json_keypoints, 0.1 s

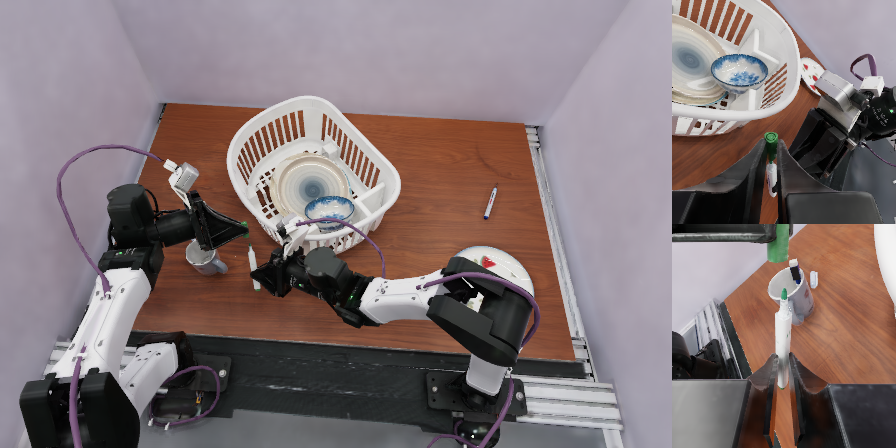R 189 160 135, 39 90 -20, 76 -43 -48, 12. L 245 190 220, 51 -85 -16, -67 -50 55, 11. Camera -122 -12 906, 49 2 -87, 7 -100 1
{"right": {"points": [142.7, 52.3, 159.5, 177.0, 167.1, 142.9, 201.0, 153.4, 127.6]}, "left": {"points": [184.6, 292.0, 239.1, 234.9, 182.5, 228.4, 255.6, 198.2, 211.1]}}

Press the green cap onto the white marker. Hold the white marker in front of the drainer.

{"right": {"points": [144.1, 53.6, 160.1, 182.7, 166.0, 140.9, 198.0, 157.3, 131.2]}, "left": {"points": [184.5, 291.9, 238.0, 239.0, 185.4, 223.8, 252.2, 195.5, 212.7]}}
